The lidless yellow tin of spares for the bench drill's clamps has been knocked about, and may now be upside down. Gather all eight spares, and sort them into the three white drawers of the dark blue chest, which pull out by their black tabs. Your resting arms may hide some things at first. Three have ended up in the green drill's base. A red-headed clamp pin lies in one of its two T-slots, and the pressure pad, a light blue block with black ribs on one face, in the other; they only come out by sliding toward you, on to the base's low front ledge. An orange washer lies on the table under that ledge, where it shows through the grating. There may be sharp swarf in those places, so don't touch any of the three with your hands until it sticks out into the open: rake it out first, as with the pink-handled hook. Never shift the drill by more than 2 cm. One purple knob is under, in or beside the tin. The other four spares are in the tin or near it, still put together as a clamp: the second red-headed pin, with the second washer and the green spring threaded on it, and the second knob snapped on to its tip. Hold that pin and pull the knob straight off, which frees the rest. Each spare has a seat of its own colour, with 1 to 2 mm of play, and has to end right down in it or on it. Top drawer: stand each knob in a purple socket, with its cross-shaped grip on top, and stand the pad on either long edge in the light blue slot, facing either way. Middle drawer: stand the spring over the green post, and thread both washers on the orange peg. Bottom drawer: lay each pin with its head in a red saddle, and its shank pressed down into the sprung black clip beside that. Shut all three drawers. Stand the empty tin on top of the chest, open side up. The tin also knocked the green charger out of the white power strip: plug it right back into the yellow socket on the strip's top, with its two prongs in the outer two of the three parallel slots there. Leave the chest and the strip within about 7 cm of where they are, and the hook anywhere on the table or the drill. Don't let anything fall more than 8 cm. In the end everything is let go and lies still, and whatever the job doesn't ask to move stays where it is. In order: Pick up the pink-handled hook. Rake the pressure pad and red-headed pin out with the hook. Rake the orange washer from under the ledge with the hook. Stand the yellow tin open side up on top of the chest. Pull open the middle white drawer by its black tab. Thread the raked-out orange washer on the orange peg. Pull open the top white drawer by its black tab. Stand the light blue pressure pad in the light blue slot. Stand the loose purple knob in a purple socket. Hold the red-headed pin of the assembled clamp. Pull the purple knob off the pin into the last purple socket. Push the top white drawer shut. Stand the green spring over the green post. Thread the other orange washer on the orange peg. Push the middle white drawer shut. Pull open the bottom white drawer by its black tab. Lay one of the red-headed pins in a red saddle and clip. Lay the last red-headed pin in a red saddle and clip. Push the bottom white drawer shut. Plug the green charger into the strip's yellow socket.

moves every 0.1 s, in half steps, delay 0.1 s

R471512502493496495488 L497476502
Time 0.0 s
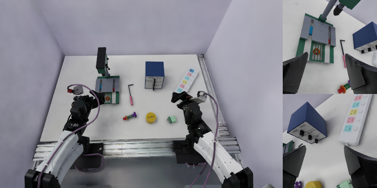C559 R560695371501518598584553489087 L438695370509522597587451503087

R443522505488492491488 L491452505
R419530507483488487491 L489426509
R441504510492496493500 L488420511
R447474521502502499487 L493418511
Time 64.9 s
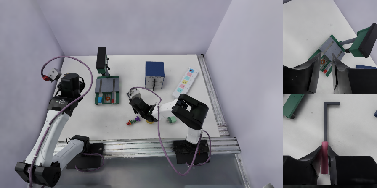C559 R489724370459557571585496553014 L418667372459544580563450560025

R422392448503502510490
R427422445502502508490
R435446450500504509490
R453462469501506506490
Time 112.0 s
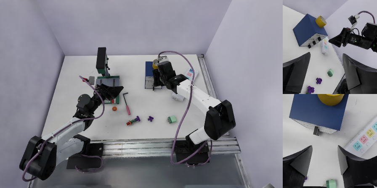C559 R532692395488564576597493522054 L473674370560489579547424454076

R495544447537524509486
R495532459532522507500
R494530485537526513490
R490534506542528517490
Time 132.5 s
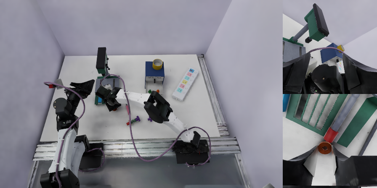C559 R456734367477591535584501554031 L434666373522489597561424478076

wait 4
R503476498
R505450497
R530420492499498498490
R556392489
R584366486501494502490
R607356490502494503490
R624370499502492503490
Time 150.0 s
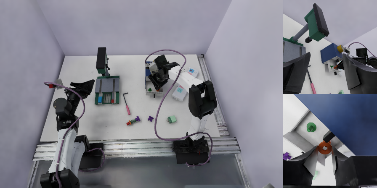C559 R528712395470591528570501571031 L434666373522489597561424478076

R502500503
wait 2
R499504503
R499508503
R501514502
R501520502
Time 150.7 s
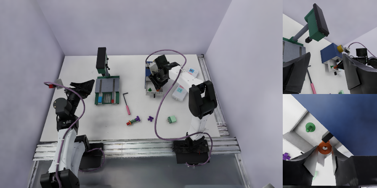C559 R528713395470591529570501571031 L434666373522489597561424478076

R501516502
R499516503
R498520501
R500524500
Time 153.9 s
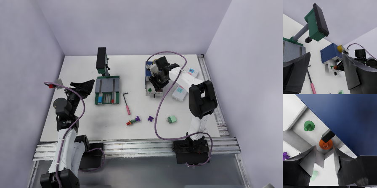C559 R530712395471592526569501572039 L434666373522489597561424478076

R507402489505452501500
R507442475500442500500
R506464471498438501500
R501482477499446503500
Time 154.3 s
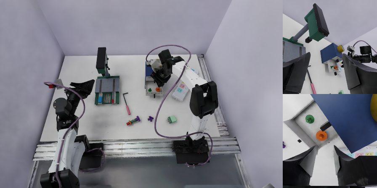C559 R532704395466592521552499585039 L434666373522489597561424478076

R496496481500456504500
R492500486500466504500
R492500486500472504500
R494504485499478505500
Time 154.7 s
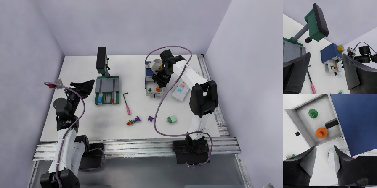C559 R533706395463592516537499593039 L434666373522489597561424478076

R495506482499480505500
R496510481496482505500
R494510485499484505500
R493502488499488505500
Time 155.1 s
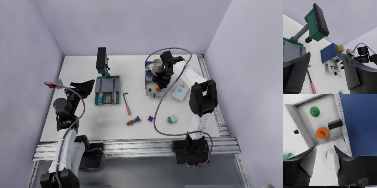C559 R533708394463592512530499595039 L434666373522489597561424478076

R493496488499492505500
R491490489499494505500
R491488489499494507500
R491488489499496505500
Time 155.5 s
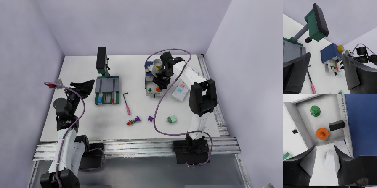C559 R534710394462592511528499596039 L434666373522489597561424478076

R491488489499496505500
R493488488499498505500
R494488490
R497488490
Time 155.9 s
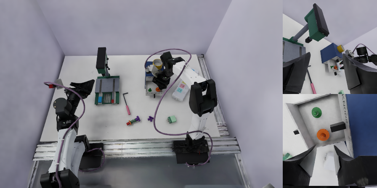C559 R533709394460591510526501596039 L434666373522489597561424478076

R498488492
R501488493
R500488496
R501490497
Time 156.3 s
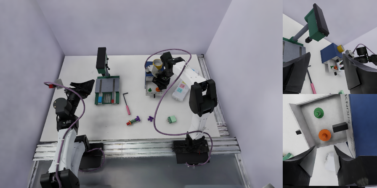C559 R533709393460591510526501596039 L434666373522489597561424478076

R500494500
hold
hold
hold
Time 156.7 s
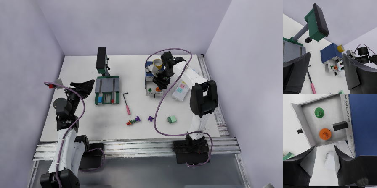C559 R533708393459591510526501596039 L434666373522489597561424478076

R491518500
R485530502
R479540503499498498500
R478538510
R477532513
R481536511
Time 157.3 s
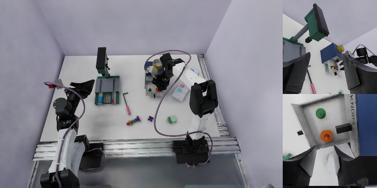C559 R531710392459591510525500597039 L434666373522489597561424478076

R485540511
R485544511
R485544511
R485544511
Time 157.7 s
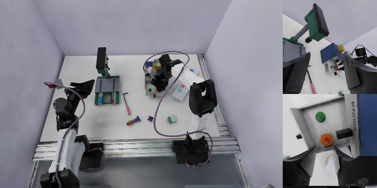C559 R530713392459591510525500597039 L434666373522489597561424478076

R487540510
R489534509
R491530508
R493526508
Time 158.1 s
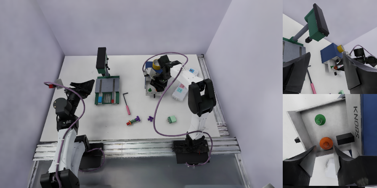C559 R529715393459590510525500597039 L434666373522489597561424478076

R494528506
R494528506
R494528506
R496524505
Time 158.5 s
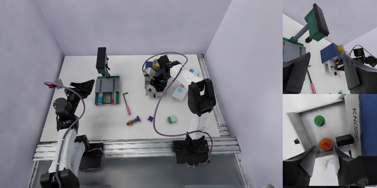C559 R528716393459590510525501597039 L434666373522489597561424478076

R500514504
R503504505
R502500503
R502500503
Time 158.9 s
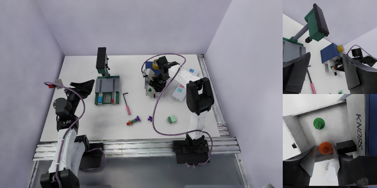C559 R528718393459591509525502597039 L434666373522489597561424478076

R502500503
hold
hold
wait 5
R502498503503500501461
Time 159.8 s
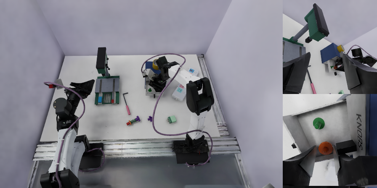C559 R528718393460591509525501597039 L434666373522489597561424478076

R502498503503500501461
R500500500501500502470
R501500497501498502470
R499498498501498502470
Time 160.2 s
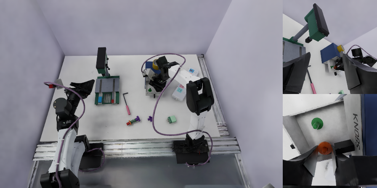C559 R528718394460591511527500596031 L434666373522489597561424478076

hold
hold
hold
hold
hold
hold
R498500497
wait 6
R500476496
R500452496
